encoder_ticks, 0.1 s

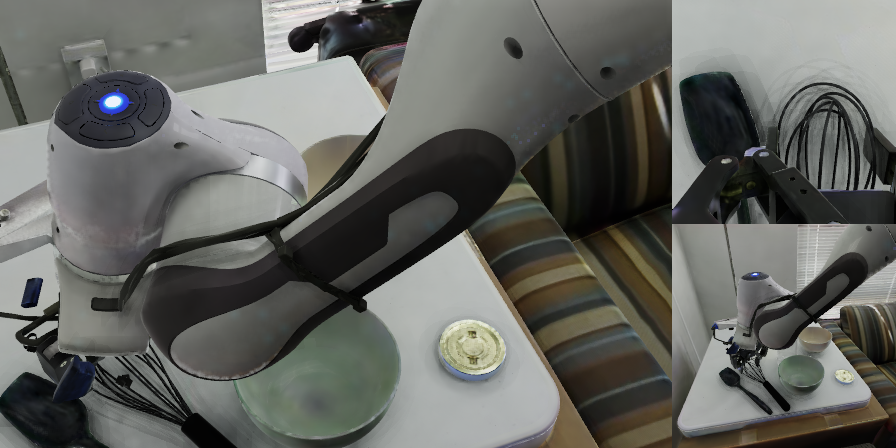R joints 5 73 22 -64 -35 144 -142, 758 265 25, 23 6 -97, -5 -100 -8, 65. Camera 329 478 683, 41 -54 -74, -80 -61 0
2100,2873,2303,1320,1655,3691,434,65

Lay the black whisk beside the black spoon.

2104,2874,2298,1321,1652,3694,437,75
